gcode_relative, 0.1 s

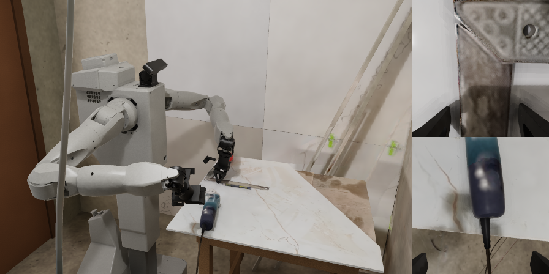R 444 -371 176, 6 63 -77, 99 7 14, 80. L 406 146 22, -18 0 -98, 1 100 0, 54. Base. Camera 869 -1532 893, -29 89 -34, 95 31 0

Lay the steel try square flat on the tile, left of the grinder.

T1 G91 G1 X0.0 Y0.0 Z0.0 A0.0 B0.0 C0.0 S81.3
T2 G91 G1 X-1.0 Y0.4 Z10.9 A0.0 B0.2 C-0.2 S54.1
